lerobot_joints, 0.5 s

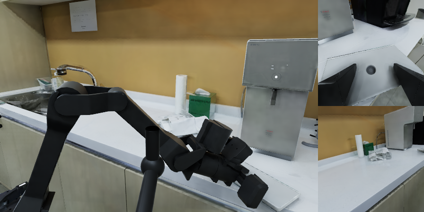R joints -44 115 67 23 0 0, 398 -388 36, 65 -63 -43, -69 -72 0, 69. Camera -128 -426 381, 81 51 -29, 54 -84 0
{"j1.pos": -44.4, "j2.pos": 114.7, "j3.pos": 66.7, "j4.pos": 22.7, "j5.pos": -0.5, "j6.pos": -0.5, "grip.pos": 81}

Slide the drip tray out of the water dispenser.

{"j1.pos": -44.8, "j2.pos": 114.0, "j3.pos": 65.1, "j4.pos": 22.6, "j5.pos": 0.1, "j6.pos": -0.3, "grip.pos": 81}
